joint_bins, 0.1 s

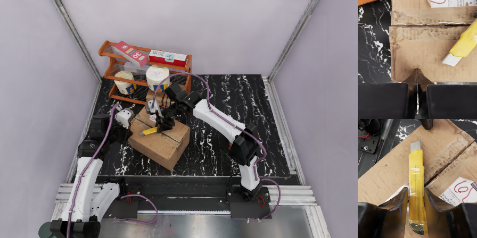R joints 47 115 111 -51 -48 -43, 247 120 220, -27 79 -55, 95 30 -3, 23. L joints -3 46 50 -45 21 19, 231 245 205, 69 -39 -61, -51 -86 -2, 0. Camera -159 2 975, 51 3 -86, 1 -100 -2

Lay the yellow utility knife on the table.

128 131 133 126 129 143 0 128 128 128 128 128 128 0
